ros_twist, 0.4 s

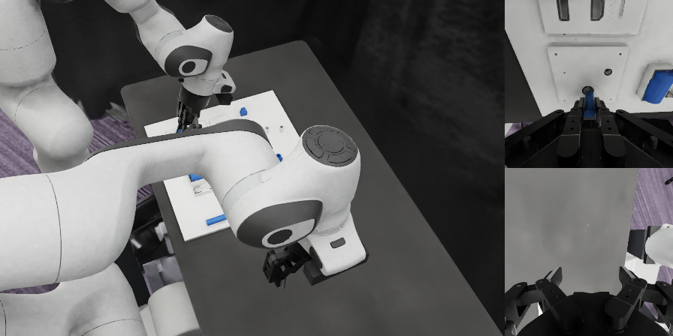R 326 -255 307, -3 -2 -100, -100 -2 3, 85. L 289 326 59, -38 -4 -92, -4 -100 6, 15. Camera 86 -585 1140, 24 54 -80, 91 -41 0

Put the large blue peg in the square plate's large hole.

right_twist: {linear: {x: 0.000, y: 0.000, z: 0.000}, angular: {x: 0.00, y: 0.00, z: 0.00}}
right_gripper: {position: 0.085}
left_twist: {linear: {x: 0.007, y: 0.002, z: -0.001}, angular: {x: 0.00, y: 0.00, z: 0.00}}
left_gripper: {position: 0.000}
